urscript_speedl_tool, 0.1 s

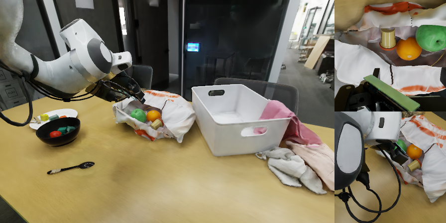R -135 276 642, 37 82 44, -75 -1 66, 88. Camera 455, -1 46 89, 100 3 0

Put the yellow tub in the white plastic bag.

halt
